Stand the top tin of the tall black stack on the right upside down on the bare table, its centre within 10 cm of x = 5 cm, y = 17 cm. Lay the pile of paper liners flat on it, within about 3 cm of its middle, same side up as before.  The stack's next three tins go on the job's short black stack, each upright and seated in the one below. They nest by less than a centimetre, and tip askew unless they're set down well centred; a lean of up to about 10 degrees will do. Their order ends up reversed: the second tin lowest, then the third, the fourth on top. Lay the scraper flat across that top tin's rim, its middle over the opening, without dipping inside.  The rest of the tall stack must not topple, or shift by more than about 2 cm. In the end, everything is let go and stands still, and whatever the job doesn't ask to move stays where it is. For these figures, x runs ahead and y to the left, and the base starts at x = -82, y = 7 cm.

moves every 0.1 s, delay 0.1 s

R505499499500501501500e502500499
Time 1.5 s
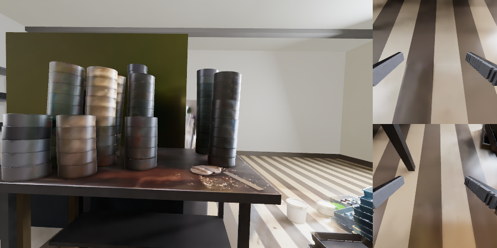C502 R604687382503568573600499496092e604644254 L404700371500567574600501499092e398647242 E500502

R519498495499504502500e508499496 L499501498
R539494490499508504500e517498492 L499501498
R558488485500512506500e526497488
R573481479501515507500e533494484
R585470474502516507500e540490481
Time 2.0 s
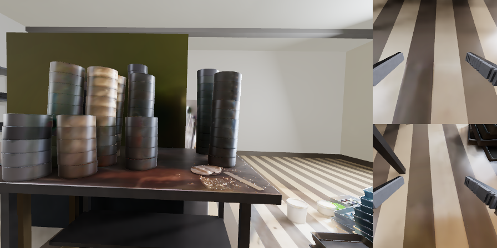C502 R619684378508568573599504486092e611643252 L404700371500567574600501499092e398647242 E500502

R591457469503517507500e546485478
R592443465505517507500e550479476
R587427463507516506500e553472474
R577412462508514505500e555465474
R561399462509510503500e554457474
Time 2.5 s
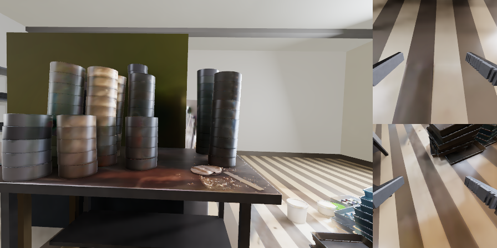C502 R668652359523562575588521456092e638631238 L404700371500567574600501499092e398647242 E500502

R542390464509506500500e552449475
R519387467508503498500e548441479
R495389470507499496500e543435482
R472397473505495494500e537430487
R453411476502492492500e530427493
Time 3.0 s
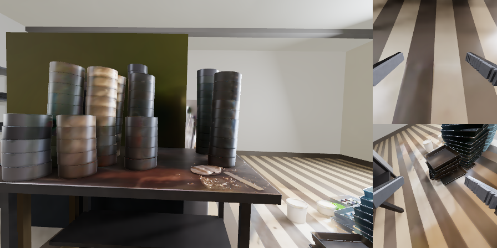C503 R679594342528549582585526455092e662602226 L404700371500567574600501499092e398647242 E500502

R440427477499490491500e523426499
R432445477496489489500e515426505
R430463477494489488500e508429509
R432479476493489487500e502434513
R439493475491490487500e497441516
